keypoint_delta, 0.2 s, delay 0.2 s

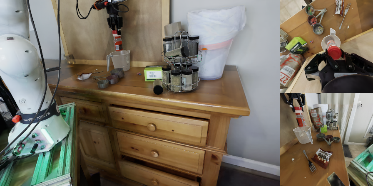R -157 109 1054, 0 100 0, -64 0 77, 53. Camera 351, -4 46 89, 100 9 0

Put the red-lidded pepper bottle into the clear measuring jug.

R502533500474499531525499470
